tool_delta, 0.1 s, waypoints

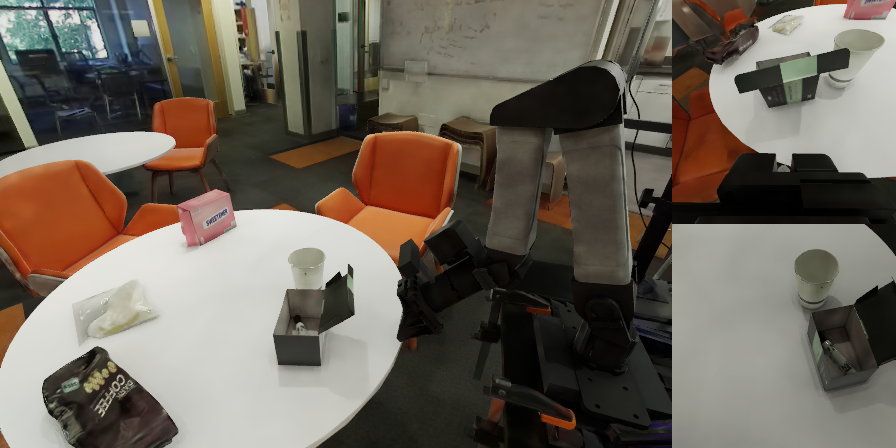R 115 514 476, -76 65 8, 21 13 97, 0. Camera 573, -1 49 87, 100 3 0

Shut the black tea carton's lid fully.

R526511511493512495500
